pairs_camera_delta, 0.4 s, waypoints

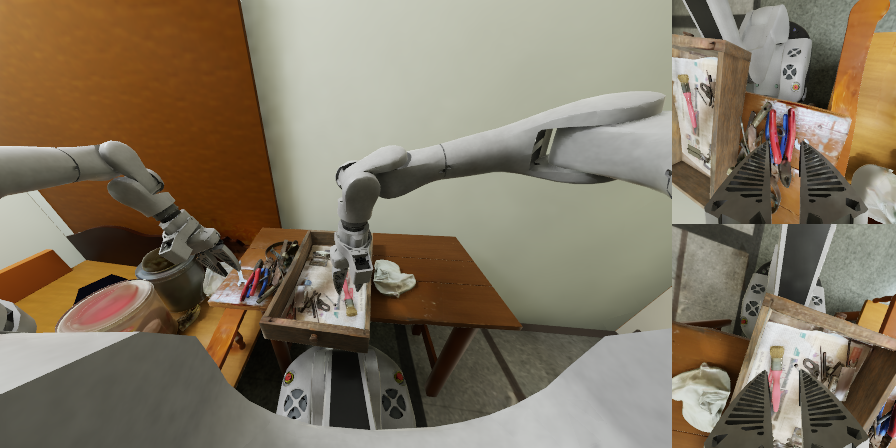R 36 190 574, -1 79 61, -98 10 -16, 46. L -359 156 659, 36 73 58, -93 36 12, 45. Base. Camera 582, -1 -86 -51

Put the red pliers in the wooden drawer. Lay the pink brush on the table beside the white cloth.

R: position x=+0 y=+0 z=+0 grip=+1 | L: grip=+1 | base forward=+20 left=-2 turn_left=+0.2
